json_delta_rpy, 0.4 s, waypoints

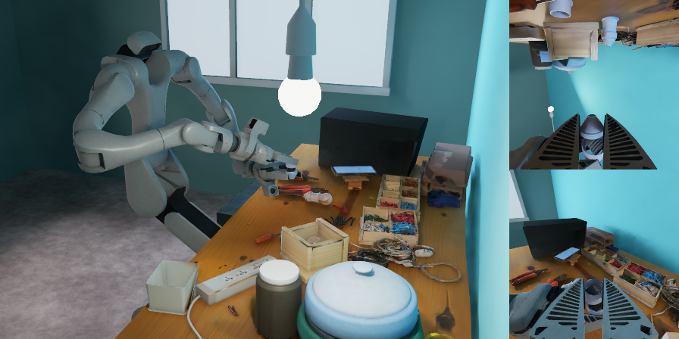R 527 21 243, 52 76 -39, 82 -57 0, 32. L 535 14 191, 74 -64 23, 65 76 0, 41. Camera 1074 -1590 828, -36 87 -34, 92 39 0

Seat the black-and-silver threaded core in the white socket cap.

{"right": {"position": {"x": 1.5, "y": -12.2, "z": -26.5}, "rotation": {"roll": -2.5, "pitch": 1.6, "yaw": -1.0}, "grip": 0.22}, "left": {"position": {"x": -1.1, "y": 0.0, "z": 8.6}, "rotation": {"roll": -0.9, "pitch": -1.2, "yaw": -0.2}, "grip": 0.22}}
